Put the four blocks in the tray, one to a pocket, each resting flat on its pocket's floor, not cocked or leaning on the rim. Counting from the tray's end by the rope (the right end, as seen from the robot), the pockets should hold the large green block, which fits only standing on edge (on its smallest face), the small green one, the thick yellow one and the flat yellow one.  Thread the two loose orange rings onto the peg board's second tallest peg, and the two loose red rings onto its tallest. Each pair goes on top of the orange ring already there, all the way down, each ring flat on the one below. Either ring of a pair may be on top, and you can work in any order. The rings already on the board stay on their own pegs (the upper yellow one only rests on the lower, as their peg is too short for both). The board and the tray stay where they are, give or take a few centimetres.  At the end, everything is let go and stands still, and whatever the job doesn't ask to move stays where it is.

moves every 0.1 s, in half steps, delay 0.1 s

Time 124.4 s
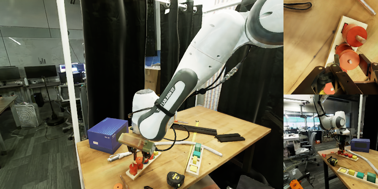C516 R493621389491599507408489537036e576485334

R484530507492500494490
R482534507
R482530507
R482526507
R481520509
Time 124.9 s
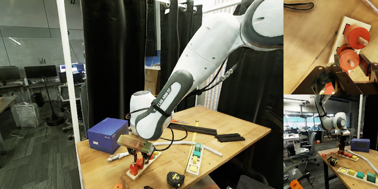C516 R493624389494600505408493537036e574486335

R481516509
R481514509500500502515
R481514509500500502515
R482512507500500502515
R486510505500500502511
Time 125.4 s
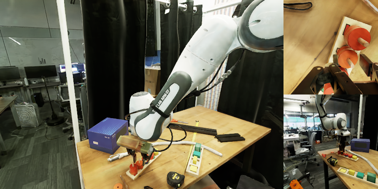C516 R492625390494600505408493537048e573487336

R490506503
R494502502
hold
hold
hold
